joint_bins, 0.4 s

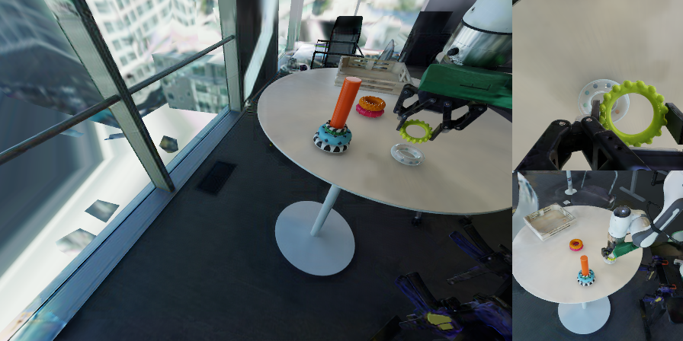R joints -24 5 16 -142 -18 150 73, 489 -78 109, 6 -13 -99, 91 41 0, 66. Camera 356 454 378, 59 -37 -72, -52 -85 1

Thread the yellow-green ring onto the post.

133 137 129 194 158 58 96 75
